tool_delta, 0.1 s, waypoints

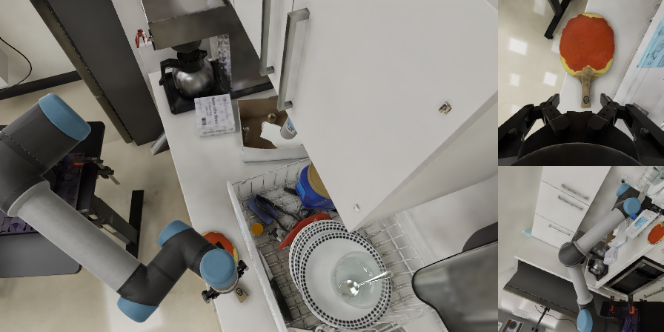R -62 990 117, 0 100 0, 78 0 63, 85. Camera 1076, 0 89 46, 100 0 0

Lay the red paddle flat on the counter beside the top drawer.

R500500502500501500499
